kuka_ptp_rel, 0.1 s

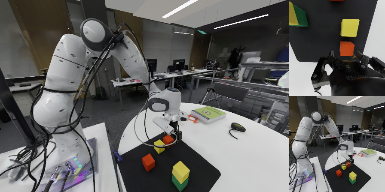R joints 11 28 -25 -127 27 153 -40, 526 -160 50, 2 -1 -100, -8 100 -2, 87. Camera 174 -492 540, 42 83 -37, 88 -46 -3

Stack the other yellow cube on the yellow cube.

PTP_REL {A1 0.37, A2 -1.84, A3 -0.73, A4 -2.21, A5 -1.00, A6 0.66, A7 0.18}
